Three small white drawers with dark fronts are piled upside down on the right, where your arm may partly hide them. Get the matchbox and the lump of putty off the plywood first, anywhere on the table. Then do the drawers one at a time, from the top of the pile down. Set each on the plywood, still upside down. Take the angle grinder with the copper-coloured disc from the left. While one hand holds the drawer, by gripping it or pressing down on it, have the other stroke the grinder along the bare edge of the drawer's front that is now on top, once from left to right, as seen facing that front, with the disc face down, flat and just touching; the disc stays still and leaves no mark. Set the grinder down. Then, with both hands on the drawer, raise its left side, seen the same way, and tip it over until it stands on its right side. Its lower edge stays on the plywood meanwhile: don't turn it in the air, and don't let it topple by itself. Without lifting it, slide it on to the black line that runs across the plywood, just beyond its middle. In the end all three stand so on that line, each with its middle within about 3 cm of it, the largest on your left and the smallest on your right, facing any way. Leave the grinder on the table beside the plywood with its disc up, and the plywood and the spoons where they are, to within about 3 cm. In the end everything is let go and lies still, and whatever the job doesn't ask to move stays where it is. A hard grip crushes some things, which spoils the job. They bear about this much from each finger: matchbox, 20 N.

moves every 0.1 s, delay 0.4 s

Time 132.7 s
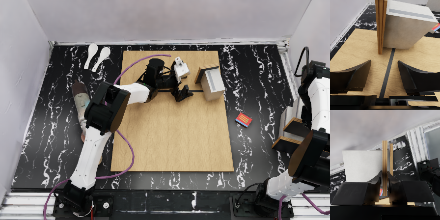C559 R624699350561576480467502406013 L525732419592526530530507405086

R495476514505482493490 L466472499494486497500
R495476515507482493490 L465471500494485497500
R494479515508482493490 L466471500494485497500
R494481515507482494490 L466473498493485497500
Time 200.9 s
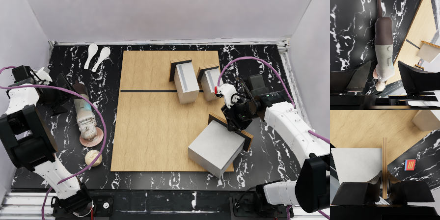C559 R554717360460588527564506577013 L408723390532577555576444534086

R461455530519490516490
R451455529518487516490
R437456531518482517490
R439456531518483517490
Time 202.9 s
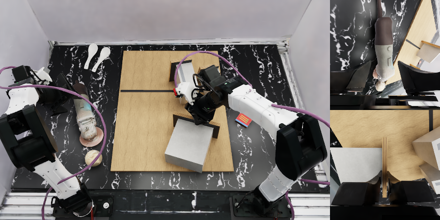C559 R524719367452587510530506595013 L408723390532577555576444534086

R444456511510485520490
R449460509509486518490
R455462507508488517490
R458465507508489516490
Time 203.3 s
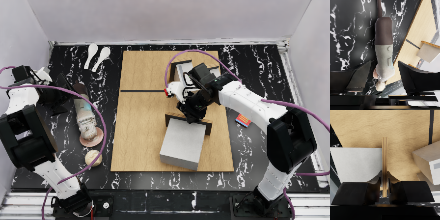C559 R517719368451587506523506597013 L408723390532577555576444534086

R459468506507489515490
R459471505507489514490
R459473505506489514490
R461473504506490514490
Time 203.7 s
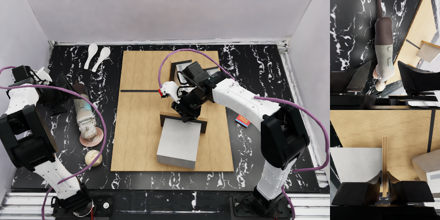C559 R513720369450587504518506598013 L408723390532577555576444534086

R463472504506491514490
R464472503506492514490
R464472503506492515490
R464472503506492515490
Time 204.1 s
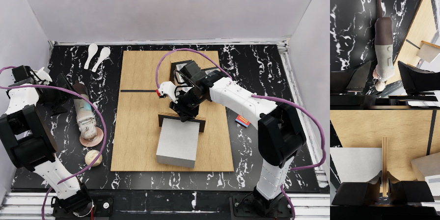C559 R511720370451587503515505599013 L408723390532577555576444534086

R464472503506492515490
R466472503505493514490
R472472505505494514490
R480474508505497513490
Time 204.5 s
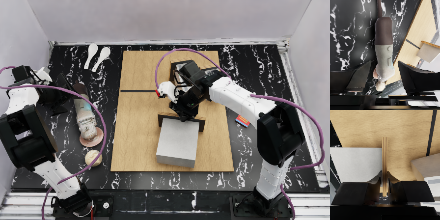C559 R511720370451587502514505599013 L408723390532577555576444534086

R488481508504498510490
R494487505503499506490
R498490502502500503490
R500491501
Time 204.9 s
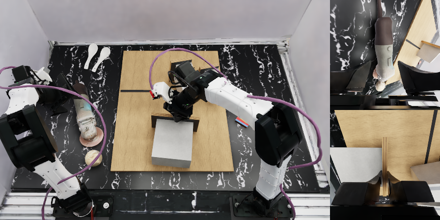C559 R505717369446584500508505600013 L408723390532577555576444534086

R501492501
R501493501
R501493501
R501495501
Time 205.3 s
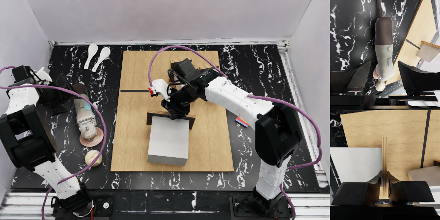C559 R502715369441581500506504600013 L408723390532577555576444534086

R501498501
hold
R501502501
R501502501
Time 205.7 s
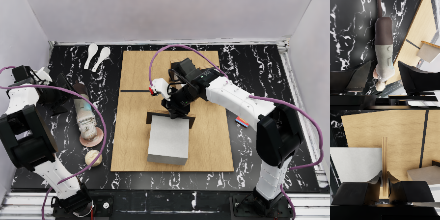C559 R502714369441580501506502600013 L408723390532577555576444534086

R501502501
hold
R501502501
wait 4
R499510500500500498490 L504506500495504498500
R498519500500500496490 L509512500490507496500
R497528500500500494490 L513519500485510494500
R497536499500500492490 L517519501485512494500
R499537497498501492490 L516511500490511496500
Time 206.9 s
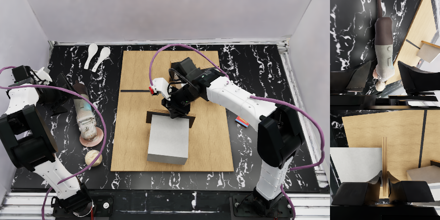C559 R502713369440580502506502600013 L408723389532577555576444534086

R501536494497500492490 L518507500493510497500
R502531492496500493490 L517505501496508498500
R503526493496500494490 L516507502496507498500
R502524494497500494490 L513507502497506499500
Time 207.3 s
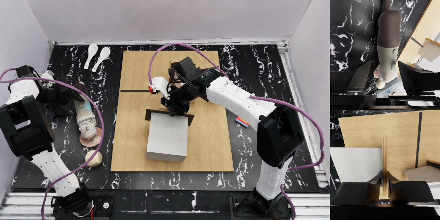C559 R501714372440580505506498600013 L409730389540582542574445539086

R503525493496500494490 L511506503498505500500
R503523493496500494490 L509504504499505500500
R503517494497500496490 L509505505499505501500
R504510496498500497490 L510506505499505500500
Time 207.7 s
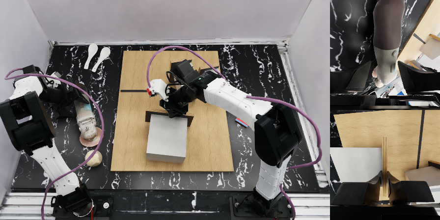C559 R500716372441581505506498600013 L413733388544582535574444538086

R504510496498500497490 L510506506500504501500
R504510496498500497490 L508504506500504501500
R504509496498500497490 L506501506501503501500
R504509496498500497490 L504501505501503501500
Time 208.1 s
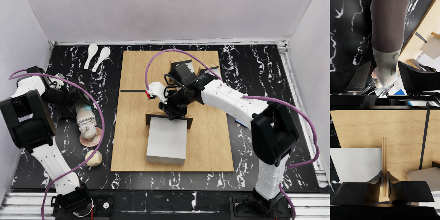C559 R500720371443582504506499600013 L415735388546583532574444538086

R504508496498499497490 L503500505501502501500
R504508496498499497490 L504500505501502501500
R504507496498499497490 L504500505501502501500
R505506496498499497490 L503500505
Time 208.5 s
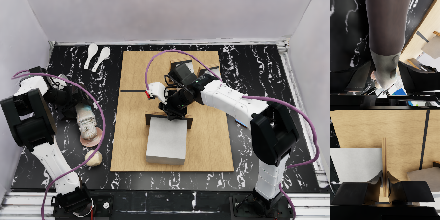C559 R500720371443582505507499600013 L417736388547583531574444538086

R505505496498499497490 L501500505
R505505496499499497490 L499499505
R505505496499499497490 L498498503
R505505496499499497490 L499499502
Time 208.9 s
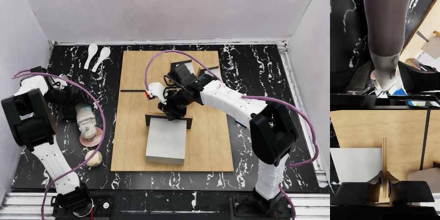C559 R500721371443582505507499600013 L418736388547583530574444537086

R505505496499499497490
R505505496499499497490
R505505496499499497490
R505505496499499497490
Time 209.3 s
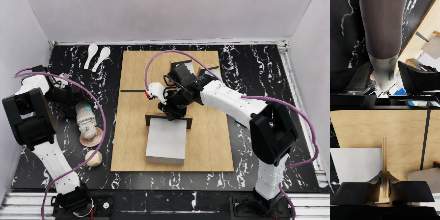C559 R500721371443582505507499600013 L418736390547583530575444536086

R505505496499499497490
R508499496499499497540 L499500500500500501460
R510493495499499497540 L499500500500500501460
R512491497500499502537 L500499500501500500460
R514490498501499508505 L500499500500500500460
R517488500502498513500 L500499500500500500460
R517486501503498516500
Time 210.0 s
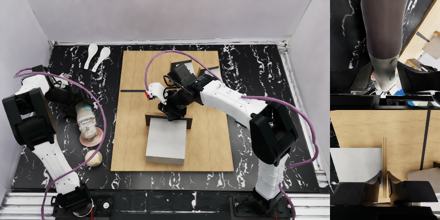C559 R500721371443582504507499600033 L418736389547583530575445536076

R523485504504498520500
R529485504506499524500
R531484505506499524500 L504484500501499500490
R529484506507499522500 L507470500501498500490
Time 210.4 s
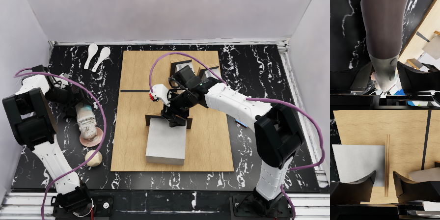C559 R502720369438579503505500600054 L418736389547583530575445536076

R523484507507498520500 L511456500502496501490
R514484508507498515500 L510455500502496500490
R515484509508499514500 L512445500504495498490
R515483510509500513500 L515434501506495496490
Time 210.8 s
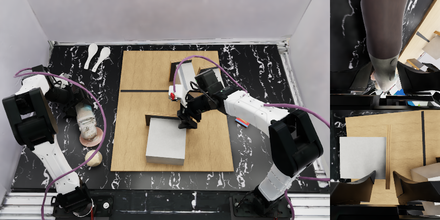C559 R510720368424564504506501600054 L418736389546583530576445536077

R518483510510500515500 L518423500507493495490
R516483511510501511500 L518424502508494494490
R507478511510499509500 L517430503509495493490
R503469514513498513500 L518429504510495493490
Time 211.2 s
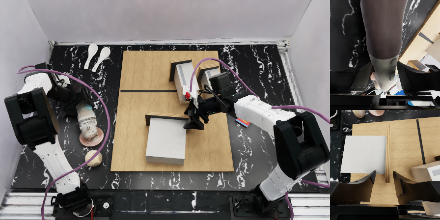C559 R515719368415552503504502600054 L418736389541587527579451538077

R504472515515498517500 L522428502510493493490
R505473514514498515500 L522432501509494493490
R505475515515498517500 L527425502511493493490
R500471516514498514500 L523430503511494492490
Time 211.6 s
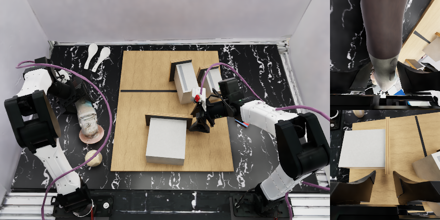C559 R520723367412548504507503600054 L419729389538588528579453540077

R503476515514498516500 L524428504512493493490
R505480515513499517500 L526425504512492493490
R505481514511499515500 L523430503512492493490
R504489512509499515500 L533426504514490494490
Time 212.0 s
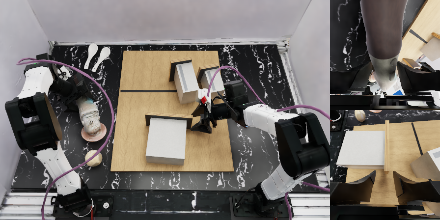C559 R521723368409541506507500600054 L421725389537589527578454542077

R501483512510498513500 L528433503514492493490
R502492510509498514500 L535431503515489494490
R503497509509499515500 L541430503516488493490
R503492510509499513500 L534437503515489494490
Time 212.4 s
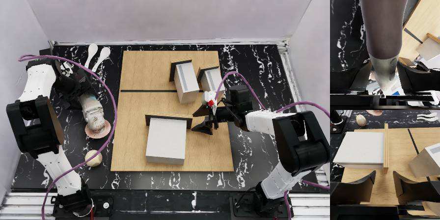C559 R523724368405530508507496600054 L426719389534589529577456546077

R503485511510499511500 L527444503514491492490
R499479514511499509500 L529447505515489493490
R498485513509499507500 L534448506515486494490
R497499509503500506500 L543444506517484495490
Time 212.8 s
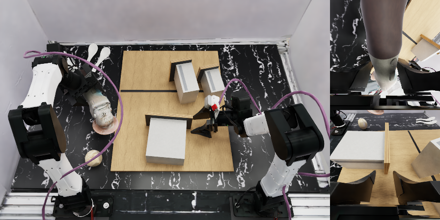C559 R523730367403521508507498600054 L433711389529590533575457550077

R498498507502500505500 L542442507519488493490
R496496508503500504500 L543438510521487492490
R495493508504500503500 L540438513522484493490
R492496508504499503500 L540438516522481494490
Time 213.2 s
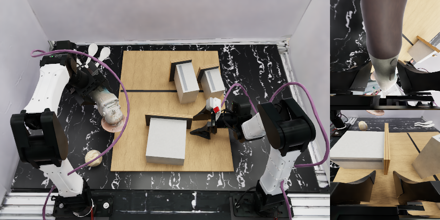C559 R522732368402516508508497600054 L440708388523591535572460556077

R493496508504500503500 L532440518523484493490
R496496508502500502500 L537437519524485491490
R498495508 L539434522525484491490
R499495508 L529434524526485491490
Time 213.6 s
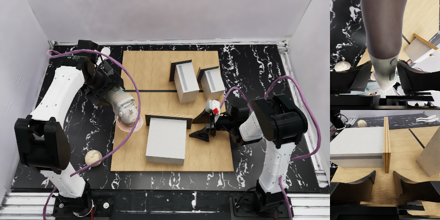C559 R522736367401514508508501600054 L452705386517591537570462560077

R499495508 L521433526526488489490
R499495508 L526432527525488488490
R499495508 L519433529525489489490
R500496507 L516434530525490489490
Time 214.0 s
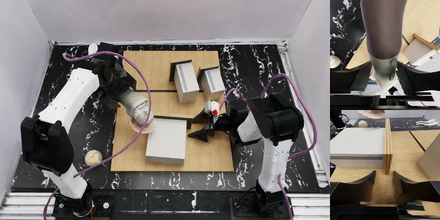C559 R521736367401513507507498600054 L462705384509592539567466565077

R500496506 L517438528524493488490
R501496505 L527443527523492488490
R501496504503501500500 L540444528523490489490
R501497503503501500500 L538444529523491489490
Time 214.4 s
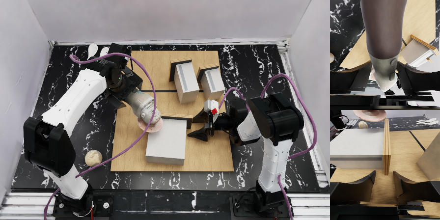C559 R520736368401513507507500600054 L466703384504590543564465568077

R501497502503501501500 L544444530524490487490
R501497502503500501500 L533444530523490486490
R501497502 L530443532524488488490
R500498501 L528442534524487488490
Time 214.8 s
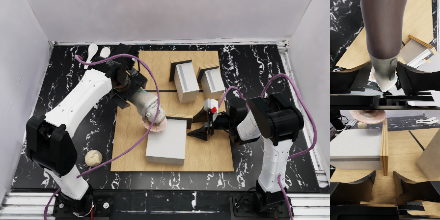C559 R520736369401513507508501600054 L471702384501590545564465569077

L528443533524487488490
L528443530524489487490
L525443529523490486490
L521443529522490487490
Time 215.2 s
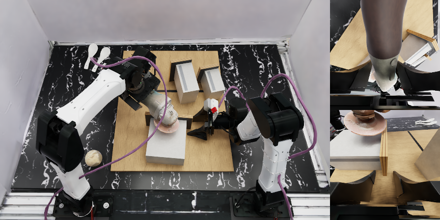C559 R520735369401512508508500600054 L480703383499589545563465570077

L518443530522490487490
L517443531523490488490
L517443530523491488490
L518443529522491488490
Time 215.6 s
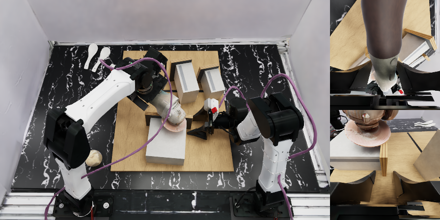C559 R520735370401512508508498600054 L486704384497588547561464571077

L516444529522492487490
L513444528522492487490
L510444528522492487490
L509444528522493487490
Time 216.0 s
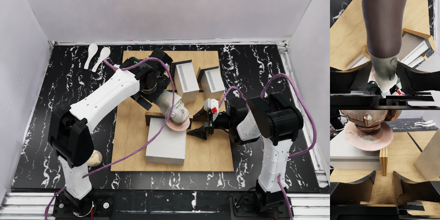C559 R520735369401512508508498600054 L489704384495588548560464572077

L509444528522493487490
L509444528522493487490
L509444528521493487490
L509447526520495488490
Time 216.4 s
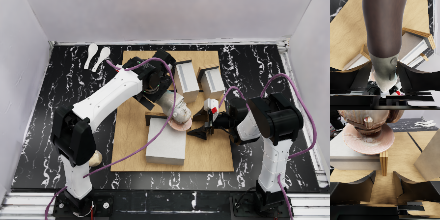C559 R520735369401512508508498600054 L490704385495588548559464572077

L509454521517497489490
L508466515513498490490
L506476509509499493490
L506485507506500495490
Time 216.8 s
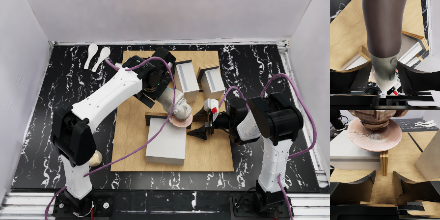C559 R520735369401512507507498600054 L491700387494585553556459572077

L506493507504500496490
L506497507503500497490
L505499506502500498490
L504500504
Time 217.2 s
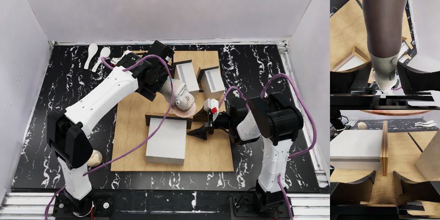C559 R520735369401512507507498600054 L491692390498580560552449569077

L502502502
L502502501
L501502501
L502502501
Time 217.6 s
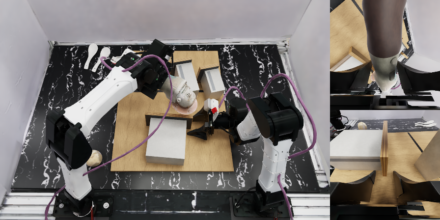C559 R520735369401512507507498600054 L492690391500577563550445567077

L502502501
L502502501
L501502501
L501502501
L501502501
L501502501
R500500500500501499460 L505513502501499499490
R500500500500501499460 L509524503502498499490
R501500500500501500460 L511532503502498499490
R501499501501501500485 L510540500
R501498500501500500488 L506538497
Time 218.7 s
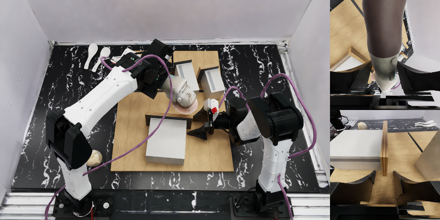C559 R520735369401512507507499600048 L492690392500577564550445567077

R500498499501500500488 L503533499
R500499499501500500488 L501529501
L501528502
L496528501
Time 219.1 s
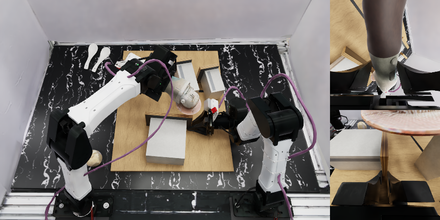C559 R520735369401512508508499600013 L496695392501576565548442566077

L491527500
L483524499
R500499500 L476519500
L471513500
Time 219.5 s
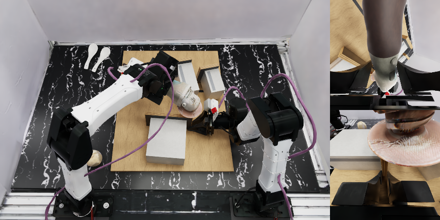C559 R520735369401512508508499600013 L497700393502575566547441566077

L466507501
L461505499500500503490
L460504497500501504490
L463505496500502503490
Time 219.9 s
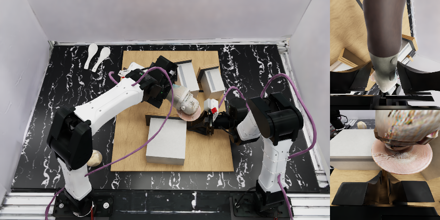C559 R520735369401512508508499600013 L496705393501576565547442567077

L467506495499503503490
L470507494499504502490
L472507495499504502490
L472507494499504501490
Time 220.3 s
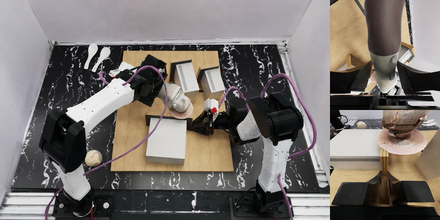C559 R520735369401512508508499600013 L487705395499575566545441567077

L472507494499504501490
L472508494499504501490
L472508495498504501490
L474508495498505501490
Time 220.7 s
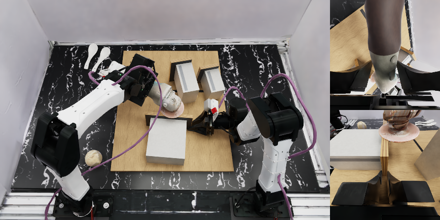C559 R520735369401512508508499600013 L479705395498575566545441567077

L474508495499505501490
L475508494499505500490
L476509493499506500490
L476509493498506500490
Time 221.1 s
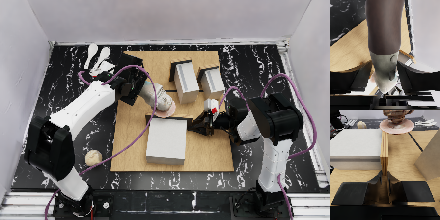C559 R520735369401512508508498600013 L471705396497575566545442568077

L477509494499506500490
L476502494499506500490
L475496494499506499490
L470490493497508502490
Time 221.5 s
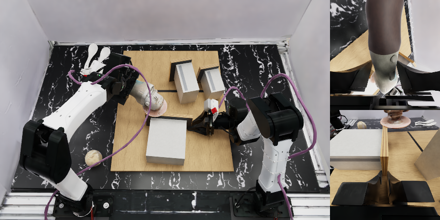C559 R520735369401512508508498600013 L463705397496575566545442568077

L466486491495509504490
L465491487491514509490
L466494486489518513490
L469501486487521516490
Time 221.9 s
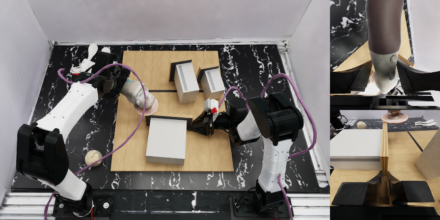C559 R520735369401512508508498600013 L454705398495575566545443568077

L471511484484522517490
L471520482480523519490
L469529482477522520490
L467535481475522521490
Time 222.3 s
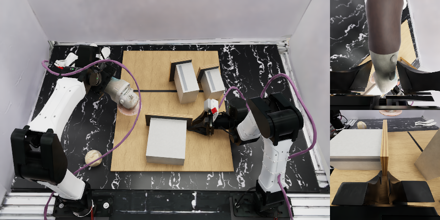C559 R520735369401512508508498600013 L441701397489577563553451569077

L464536480474521522490
L461534478474520523490
L458531478474520523490
L457530477474519524490
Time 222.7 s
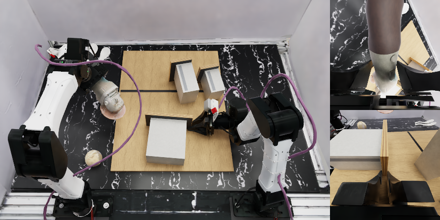C559 R520735369401512508508499600013 L431699397485579559570467563077

L455530475473519525490
L454531473472519526490
L453531473471519526490
L451532472470519527490
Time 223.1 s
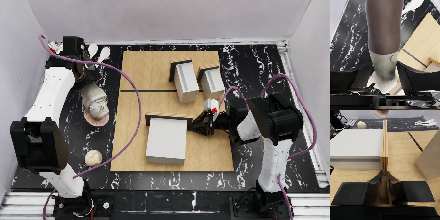C559 R520735369401512508508499600013 L421703396477582552583489555077

L450533472470519528490
L449536471469518529490
L449541469468518530490
L455550467467515528490
